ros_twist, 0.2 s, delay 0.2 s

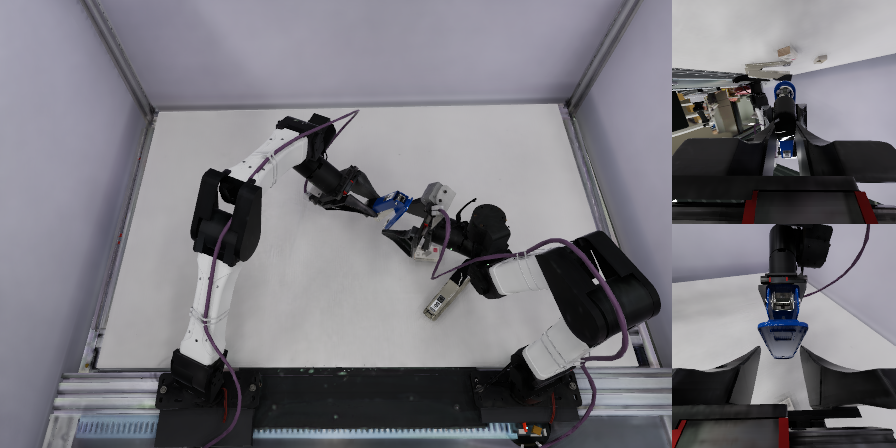R 313 -68 139, 49 87 -5, 87 -49 7, 65. L 342 -24 140, -34 -73 -59, 86 -49 11, 28. Camera -167 28 963, 50 3 -87, 0 -100 -3

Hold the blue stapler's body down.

right_twist: {linear: {x: -0.002, y: -0.002, z: -0.003}, angular: {x: 0.00, y: 0.02, z: 0.01}}
right_gripper: {position: 0.064}
left_twist: {linear: {x: 0.000, y: 0.000, z: 0.000}, angular: {x: 0.00, y: 0.00, z: 0.00}}
left_gripper: {position: 0.000}
